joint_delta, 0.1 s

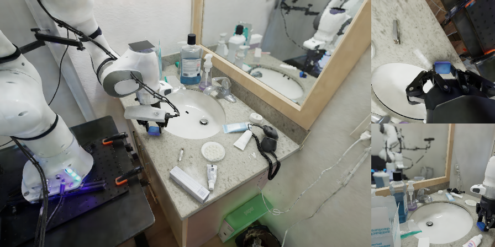R joints 1 -3 -2 -169 -2 166 -53, 328 -2 19, 0 0 -100, -79 61 0, 52. Camera 167 -515 572, 37 61 -70, 86 -51 2

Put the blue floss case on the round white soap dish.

R499389500495496394502459
